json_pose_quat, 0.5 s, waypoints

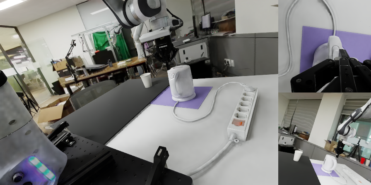R 601 -107 221, -2 0 -100, -5 100 0, 0. Camera -4 -418 382, 70 63 -34, 56 -78 -28
{"arm": {"position": [0.601, -0.107, 0.221], "rotation": [0.010, 0.024, -1.000, 0.001], "gripper": 0.000}}

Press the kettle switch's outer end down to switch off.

{"arm": {"position": [0.605, -0.112, 0.180], "rotation": [0.002, 0.027, -1.000, 0.000]}}
